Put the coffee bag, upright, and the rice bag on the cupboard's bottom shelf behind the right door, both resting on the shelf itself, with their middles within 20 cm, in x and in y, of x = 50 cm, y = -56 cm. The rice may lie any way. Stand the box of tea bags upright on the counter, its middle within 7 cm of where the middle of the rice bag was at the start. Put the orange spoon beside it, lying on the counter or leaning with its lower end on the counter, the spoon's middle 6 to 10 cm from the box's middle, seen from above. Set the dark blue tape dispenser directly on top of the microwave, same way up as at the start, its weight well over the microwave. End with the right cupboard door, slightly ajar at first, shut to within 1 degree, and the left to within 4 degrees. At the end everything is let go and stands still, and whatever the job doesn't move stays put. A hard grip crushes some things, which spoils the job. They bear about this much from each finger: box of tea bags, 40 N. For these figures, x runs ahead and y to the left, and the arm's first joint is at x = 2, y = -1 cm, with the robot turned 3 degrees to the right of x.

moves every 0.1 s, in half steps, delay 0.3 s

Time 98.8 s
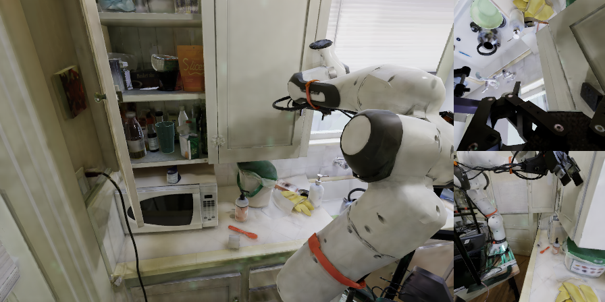C524 R592568490524583550414493551088e577539338

R491492522
R492492518
R491492516502496505500
R491492516502496505500
R491492516502496505500
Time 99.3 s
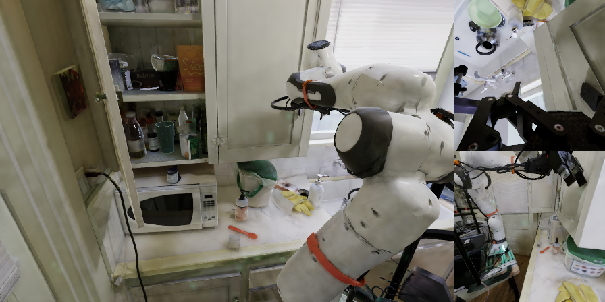C524 R591569492524583550414494551088e576539341

R491492516
R491490516
R492490514
R492490514
R484492496502498501500
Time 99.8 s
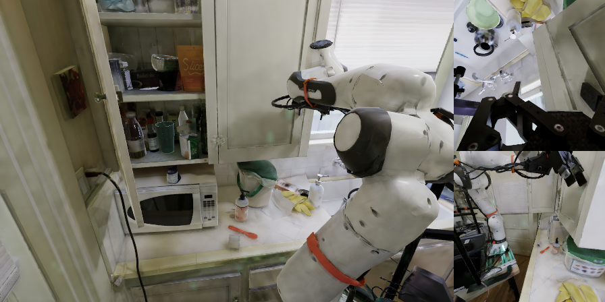C524 R591569492521584550414492550088e576539341

R478496475499496502500
R466522468495490502500
R455548462490486502500
R451576458486482503500
R450590455483480504500
R448594454482478506500
R445592455482478506500
